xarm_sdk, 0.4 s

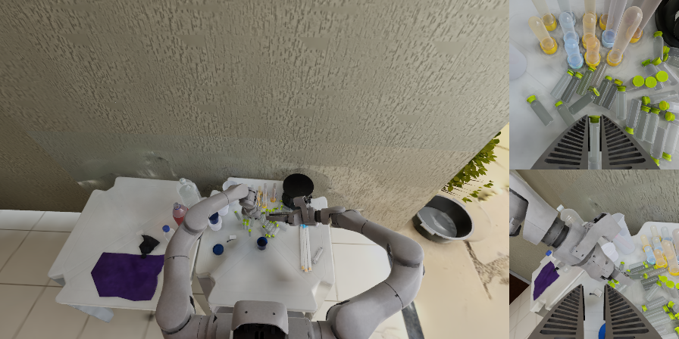R 536 -39 226, 21 87 -45, 69 -46 -56, 31. L 622 54 60, 22 -5 -97, -18 -98 1, 16. Camera -72 -3 1317, 64 4 -76, 4 -100 -2
right.set_servo_cartesian([536.4, -39.1, 226.0, -128.8, -43.6, 15.5])
right.set_gripper_position(220)
left.set_servo_cartesian([621.5, 54.2, 60.5, 179.6, -13.1, -10.1])
left.set_gripper_position(116)

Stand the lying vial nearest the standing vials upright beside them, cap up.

right.set_servo_cartesian([536.5, -39.3, 226.0, -128.8, -43.5, 15.5])
right.set_gripper_position(232)
left.set_servo_cartesian([625.3, 52.8, 109.3, 171.8, -23.1, -13.8])
left.set_gripper_position(91)
